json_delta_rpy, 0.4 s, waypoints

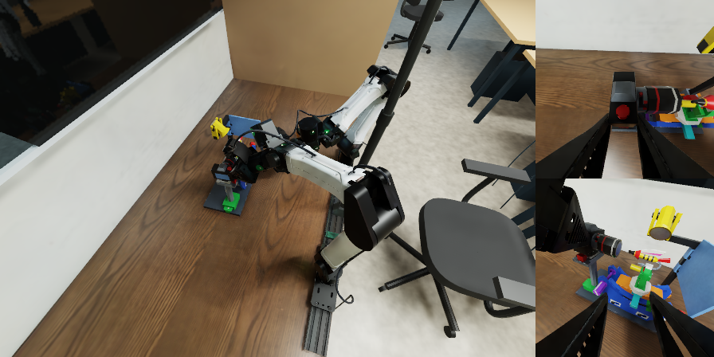R 309 -45 186, 91 32 -25, 37 -91 20, 53. L 367 87 210, 78 4 -63, 5 -100 -1, 33. Camera 117 508 782, 19 -59 -79, -95 -31 0

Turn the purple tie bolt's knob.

{"right": {"position": {"x": -0.1, "y": 0.1, "z": 0.0}, "grip": 0.56}, "left": {"position": {"x": -5.2, "y": 0.9, "z": -4.1}, "rotation": {"roll": -0.1, "pitch": -4.2, "yaw": 0.0}, "grip": 0.20}}
